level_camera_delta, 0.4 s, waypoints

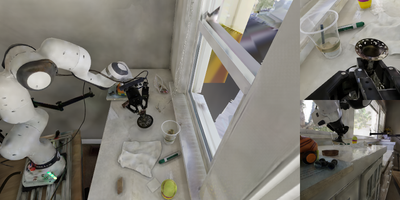R -38 655 623, 43 45 -78, -90 20 -38, 23. Camera 753, 0 66 75, 100 0 0

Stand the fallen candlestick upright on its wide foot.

R513520495481481518478
